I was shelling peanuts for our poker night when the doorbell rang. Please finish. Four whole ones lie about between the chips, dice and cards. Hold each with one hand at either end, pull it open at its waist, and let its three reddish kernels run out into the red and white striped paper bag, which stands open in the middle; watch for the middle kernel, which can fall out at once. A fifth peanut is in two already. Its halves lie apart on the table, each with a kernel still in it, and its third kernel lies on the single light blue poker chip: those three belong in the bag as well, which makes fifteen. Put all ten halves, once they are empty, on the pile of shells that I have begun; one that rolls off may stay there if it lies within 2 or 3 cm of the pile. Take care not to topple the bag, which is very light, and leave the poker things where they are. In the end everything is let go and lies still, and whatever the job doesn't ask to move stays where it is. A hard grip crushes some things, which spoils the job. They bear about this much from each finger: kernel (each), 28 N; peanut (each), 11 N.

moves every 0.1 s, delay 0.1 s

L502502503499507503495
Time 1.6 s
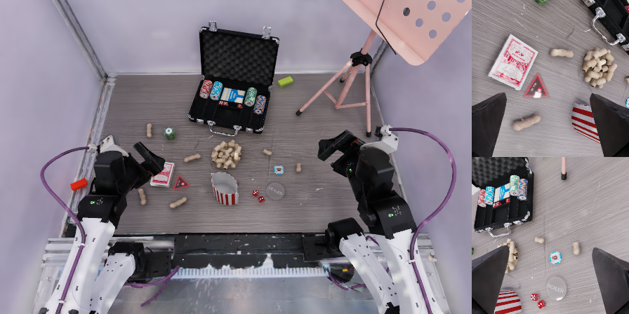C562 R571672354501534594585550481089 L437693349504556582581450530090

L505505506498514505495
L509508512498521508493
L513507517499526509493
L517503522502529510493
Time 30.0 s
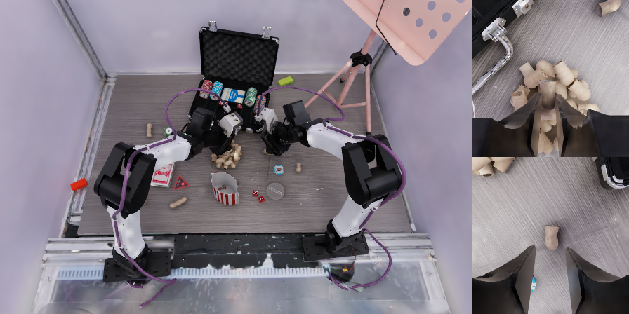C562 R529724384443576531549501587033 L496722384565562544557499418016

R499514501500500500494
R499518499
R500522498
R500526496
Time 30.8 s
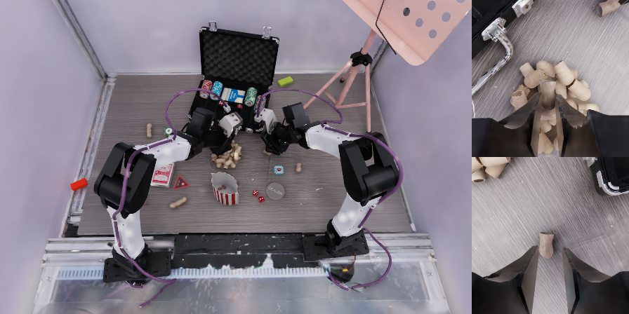C562 R528727386442575533549499587028 L496722384565562544557499418016

R500523496
R500520495
R500518494
R501517494497500499500
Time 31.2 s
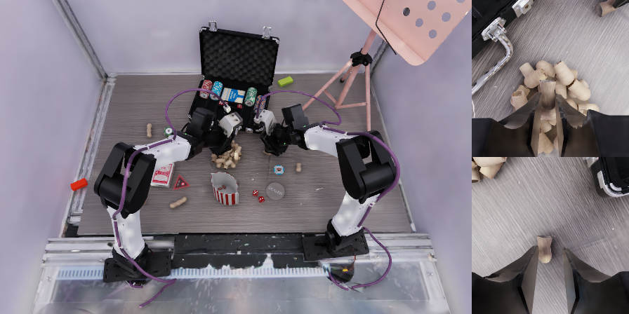C562 R528728387442574534549499587028 L496723384565562544557499418016

R501517493497500499500
R501516493497500499500
R501510495
R500502499
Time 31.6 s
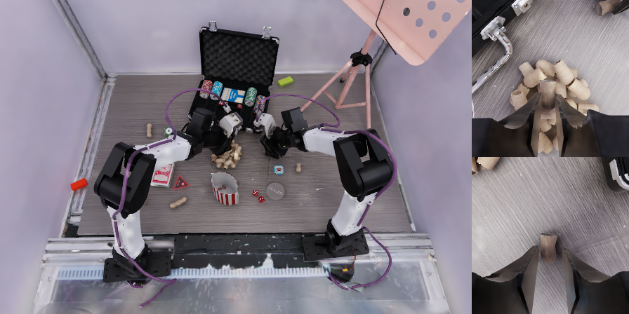C562 R528733385443576531549501587028 L496723384565562544557499418016

R500498502
R500498502
hold
hold
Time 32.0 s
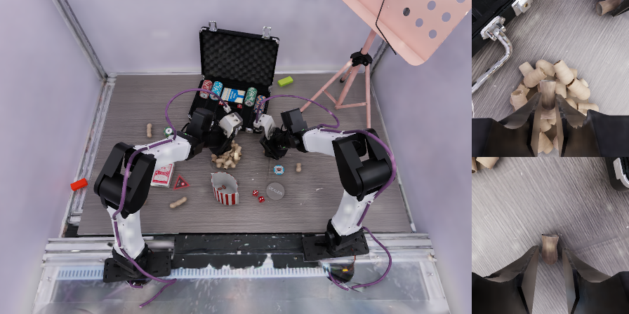C562 R528733385443575532549500587028 L496723384565562544557499418016

R500498500500500500495 L500500500500501500513
R500498500500500500495 L500501500500501500513
R500498500500500500493 L500498500500501500511
R500498501500500500493 L501496500
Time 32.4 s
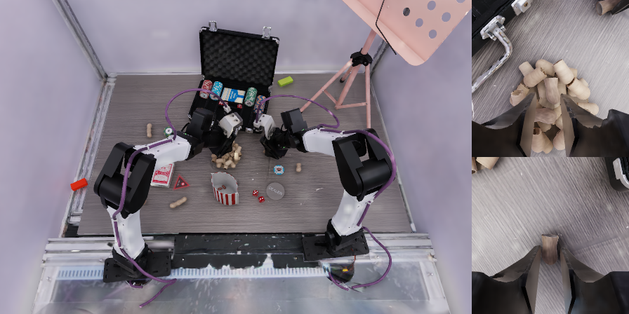C562 R528733385443575532549501587022 L496723383564563544557499418028

R500498500500500500493 L501485500
R500498500500500500495 L501475501
L492472497501501500516
L483469494502501500516
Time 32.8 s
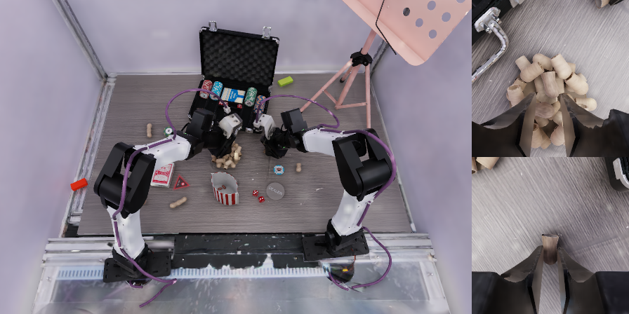C562 R528733385443575532549501587017 L495723382563566541557497418032

L472470486503502501512
L465475479502503501500
L465484472500504502500
R499493499 L466489468499504502500
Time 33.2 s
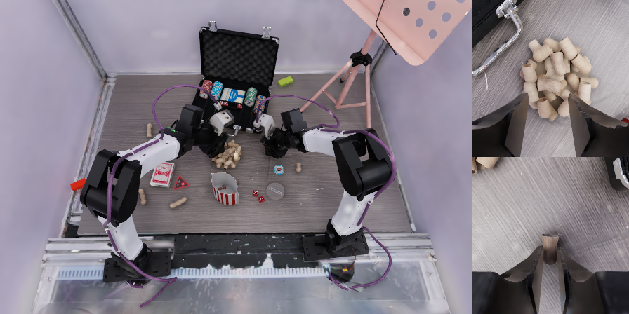C562 R528733385443575532549501587017 L485716379562566543558499419044

R497488497 L468490466499504502500
R496482495 L468490463499505502500
R495482497 L478490473500504501500
R492476495503497503500 L479491471500505501500
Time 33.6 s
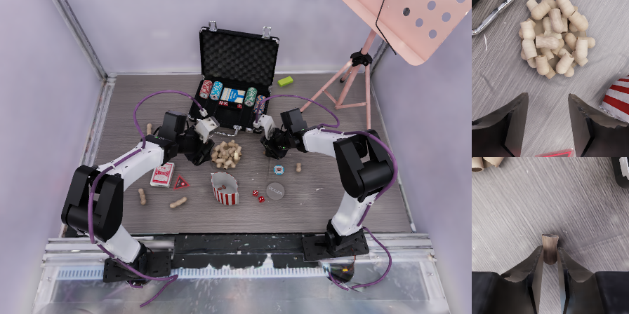C562 R527731383442576530548502587017 L474714370560568542558499419044

R489473491505494506500 L479494468500505501500
R486470486505491508500 L473496460499505501500
R487476487505492507500 L479495469499504501500
R487480481503490507500 L481495469499504500500
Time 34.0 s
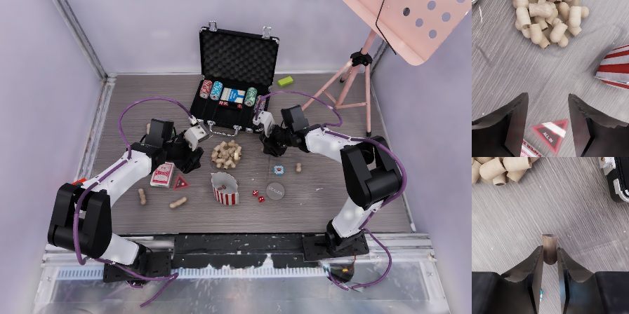C562 R524721382436570532545500589017 L466712362559569541558499418044

R487484475502489507500 L482498465499505501500
R484482471502487507500 L477502456497504501500
R487485476502489506500 L483499465498504501500
R485483477503488506500 L486500465499504501500
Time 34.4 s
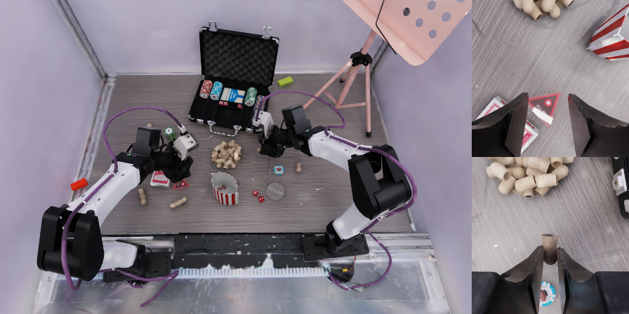C562 R519715376429565527537501593016 L459711353559570541557500418044

R486485476502487506500 L486506462498505501500
R484483471502485506500 L482511453496504501500
R487487476501488505500 L486507464497504501500
R485484473501487506500 L490511466498505501500
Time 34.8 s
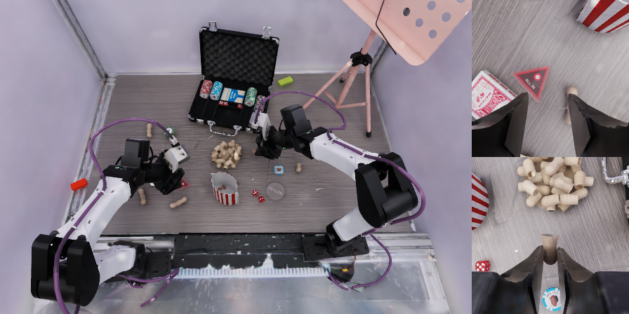C562 R515709371422559521527501596016 L454712343557571540557501418044

R483483470501485506500 L492520464497505501500
R483483470501485506500 L492524463496504501500
R480478467502483506500 L495523471496504501500
R478476467502482507500 L499521483498505501500
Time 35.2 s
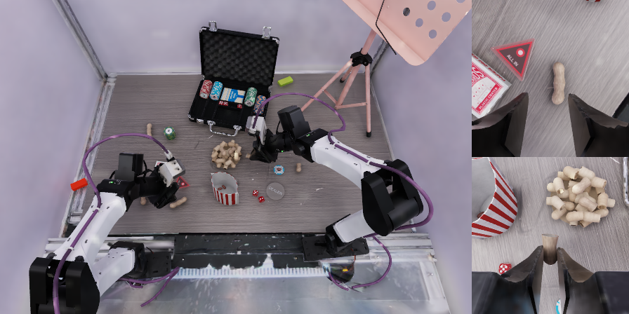C562 R510704363417555512515502599016 L451718335556574538556500417044

R480478471501483506500 L501520489498504500500
R477475470502482506500 L502514493499503500500
R477475470502482506500 L503506498
R477478470502482506500 L503501502502502499500
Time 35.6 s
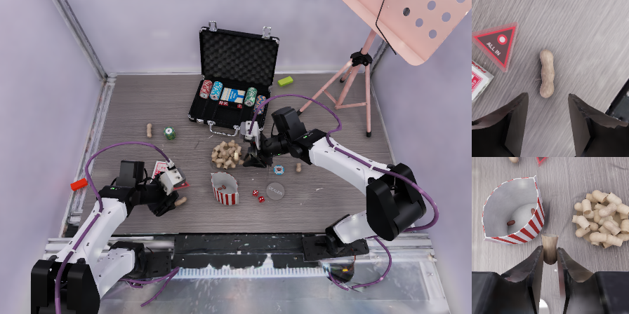C562 R503698354414551498500503600016 L450722331556575535554498416044

R479486472502482505500 L502501501
R483493476502484504500 L502501501
R486499480501485503500 L503502500
R488503483501487503500 L503502500
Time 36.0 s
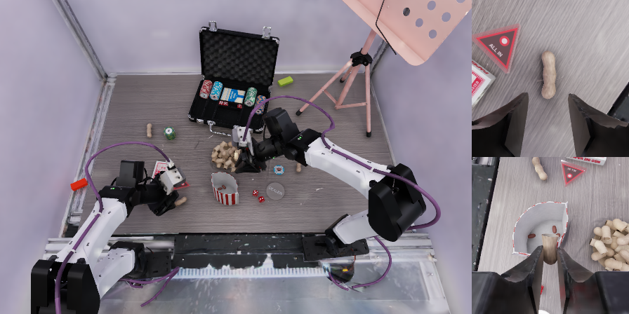C562 R498694346413548485485502599016 L450722332556575535554499416044

R490505488500489502500 L502501499
R492508492500489502500
R494509495500488502500
R495510497501487502500
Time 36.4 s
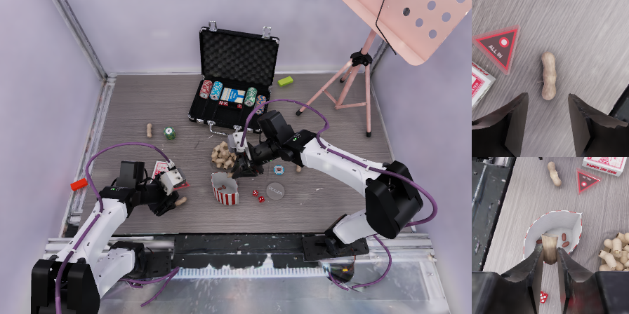C562 R496696343414547477476503597016 L450723332557575535553500415044

R497511497501487502500
R498510497501487502500
R499508498500490501500
R500505499500493501500
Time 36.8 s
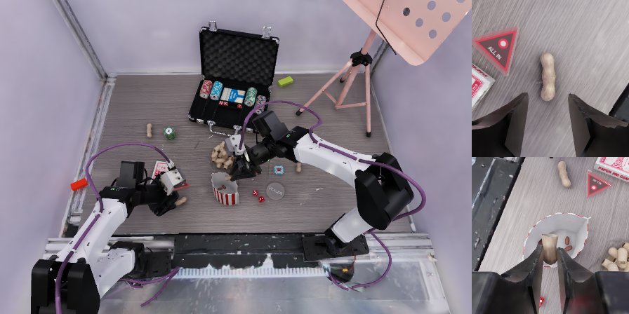C562 R494699342417546469466502594016 L451722332557574535553499415044

R500503499500495501500
R501502500500497501500
hold
R500502502
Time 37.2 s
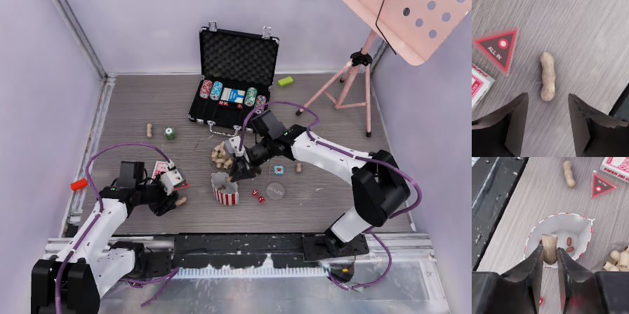C562 R495699341418547467463502593016 L451722332557574535553499415044

R499502501
hold
hold
hold
